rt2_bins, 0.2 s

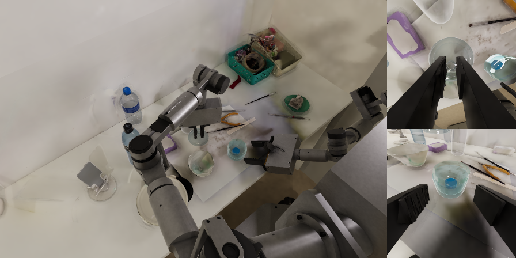R 282 -44 43, 77 39 -51, 46 -89 2, 72. L 440 88 108, 0 0 -100, -51 -86 0, 15. Camera -4 467 952, 45 -36 -81, -63 -78 0

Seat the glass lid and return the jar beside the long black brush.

0 133 131 124 128 128 128 1 123 123 128 128 128 128 255
